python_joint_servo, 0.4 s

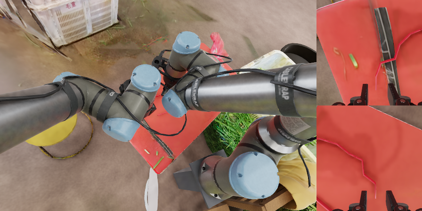R joints -64 -100 -138 -33 91 -20, 400 -312 412, 0 1 -100, 71 -70 0, 30. L joints -135 -120 -106 -46 90 -51, 316 -149 412, 1 0 -100, 10 -100 0, 30. Camera 111 -33 1075, 32 -30 -90, -36 -92 18
right.servo_j([-1.123, -1.753, -2.401, -0.583, 1.580, -0.348])
right.gripper.move(0.030)
left.servo_j([-2.359, -2.094, -1.842, -0.800, 1.565, -0.888])
left.gripper.move(0.030)

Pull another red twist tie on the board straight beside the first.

right.servo_j([-1.123, -1.822, -2.418, -0.501, 1.580, -0.347])
left.servo_j([-2.360, -2.135, -1.855, -0.749, 1.565, -0.882])
